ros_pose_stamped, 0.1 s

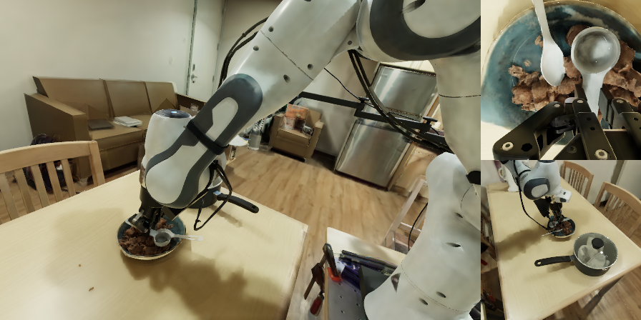R 629 52 56, 14 -1 -99, 4 100 0, 19. Camera 314 417 511, 25 -88 -40, -92 -35 20
pose: {position: {x: 0.6290, y: 0.0516, z: 0.0563}, orientation: {x: 0.022, y: 0.997, z: -0.001, w: 0.070}}
gripper: {position: 0.0188}

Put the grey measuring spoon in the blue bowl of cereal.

pose: {position: {x: 0.6277, y: 0.0505, z: 0.0572}, orientation: {x: 0.021, y: 0.997, z: -0.001, w: 0.069}}
gripper: {position: 0.0040}
